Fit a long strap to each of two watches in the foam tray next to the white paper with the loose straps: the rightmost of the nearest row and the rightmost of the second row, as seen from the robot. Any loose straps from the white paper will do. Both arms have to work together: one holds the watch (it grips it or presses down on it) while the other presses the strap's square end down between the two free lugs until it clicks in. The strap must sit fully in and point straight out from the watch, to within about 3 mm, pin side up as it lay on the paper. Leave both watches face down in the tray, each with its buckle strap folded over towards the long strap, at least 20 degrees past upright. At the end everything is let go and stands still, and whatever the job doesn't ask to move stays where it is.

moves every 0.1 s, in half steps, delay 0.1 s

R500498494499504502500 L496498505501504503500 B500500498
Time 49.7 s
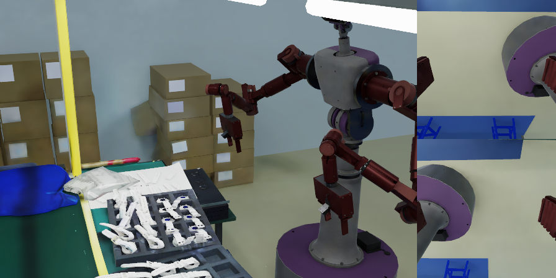C519 R532707803518598505465502594092e557672870 L610707618520598507466500594092e671677593 E500540

R497494490499506504500 L492496505500506504500
R495490474498512506500 L480490514503514508500e494474470
R494484461496520509500e477488493 L472486523506520513500e491466462
R493478446495528513500e471488487 L462480532506530517500
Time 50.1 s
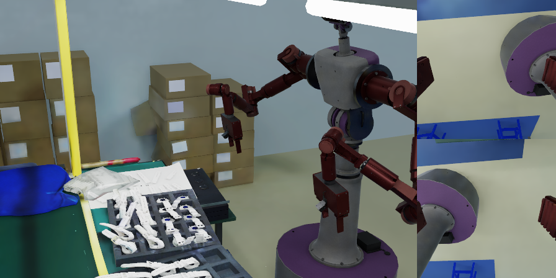C519 R533706799516599502473502596092e557673868 L606706621515598508474496597092e669675591 E500540

R490474436496532516500 L450476541508536523500
R491472424494536517500 L443472547510538525500
R490468419493540519500 L442470550510542525500e470490495
R491466417492540521500e469504435 L442472550511542526500e471492497
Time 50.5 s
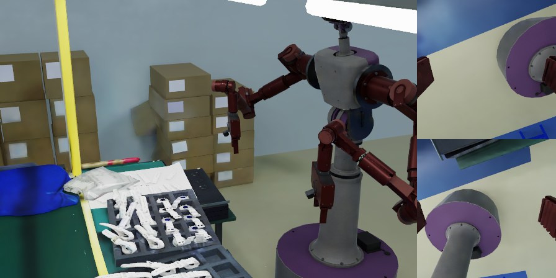C519 R531701784505600496500504600092e552674859 L595701631501599513505487599092e664673589 E500540

R490468415492540521500e469500430 L441472552511542526500
R489468418493538519500 L442470550510542525500
R489468418493540519500 L442470550511542528500
R491466417493540519500 L442472550511542528500
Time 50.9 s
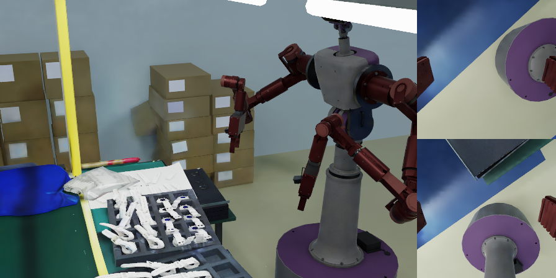C519 R529694766488599492531512594092e546675842 L583694643487597523541484590092e658672590 E500540

R492466415493540519500 L442472551510542525500
R492468422495536519500 L445472548510540523500e468510522
R492470426493534519500 L446472546510538523500e469512525
R491472434494532515500 L451476543509534521500
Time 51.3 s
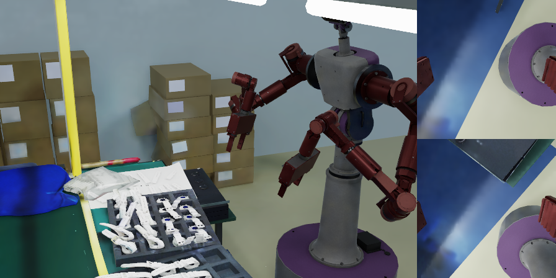C519 R527687749472596493555522581092e544675821 L571689655479591536571489570092e651673593 E500540

R493476441495528513500e513498417 L455478538510530519500
R495480451496522511500e520502431 L464482531507526516500
R497484458496520509500 L468484526506522513500
R495486468496516509500 L476488519505516510500
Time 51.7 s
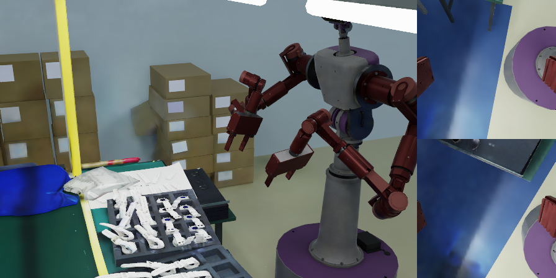C519 R526683737463593497568530567092e546674806 L562684663476585546586497551092e646673595 E500540

R497488475497512507500 L480490514503512508500
R495492485499508504500e526510467 L486494508502508505500
R497494490499506502500e532516472 L490496503501504503500
L496498499e496506509
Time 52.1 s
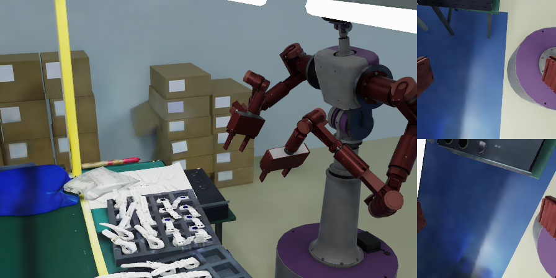C519 R526681733458591499572533561092e548673799 L559682667476583551590501543092e643673597 E500540

Le501508509
R497500503 L497500497
R497500503
L500500496
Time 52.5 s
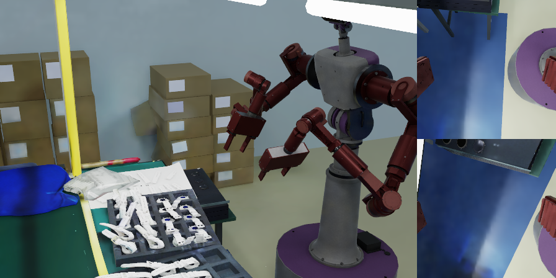C519 R526681732459591499572533561092e550674797 L558682667476582551591501542092e642674598 E500540

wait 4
B505501498
B510501497
B514502497
B518502496
B519503495
